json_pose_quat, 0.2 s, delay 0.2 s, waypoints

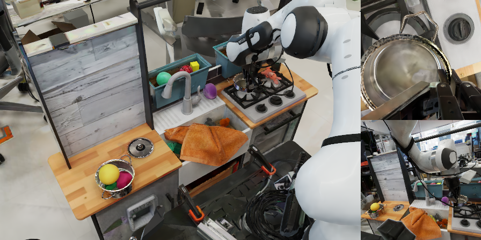R 638 -343 104, -2 -8 -100, -95 30 -1, 9. Camera -83 422 992, 59 -36 -72, -52 -85 0
{"arm": {"position": [0.638, -0.343, 0.104], "rotation": [0.033, 0.591, -0.806, 0.028], "gripper": 0.009}}

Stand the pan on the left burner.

{"arm": {"position": [0.654, -0.391, 0.084], "rotation": [0.038, 0.635, -0.771, 0.035], "gripper": 0.000}}
